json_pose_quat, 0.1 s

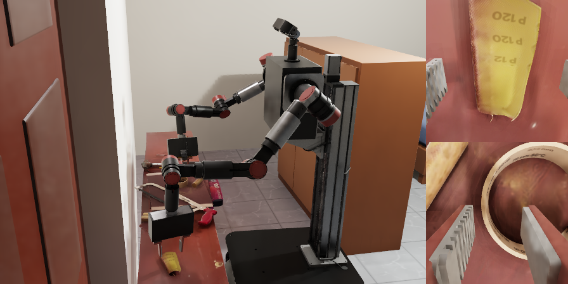R 461 -103 59, -4 31 -95, 99 12 0, 27. L 531 530 52, 5 -16 -99, -95 -30 0, 66. Camera 514 1775 889, -9 -93 -34, -99 10 0
{"right": {"position": [0.461, -0.103, 0.059], "rotation": [0.119, -0.655, -0.739, -0.103], "gripper": 0.027}, "left": {"position": [0.531, 0.530, 0.052], "rotation": [0.049, 0.803, -0.591, 0.066], "gripper": 0.066}}

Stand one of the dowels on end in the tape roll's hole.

{"right": {"position": [0.494, -0.135, 0.067], "rotation": [-0.013, -0.671, -0.740, -0.036], "gripper": 0.028}}
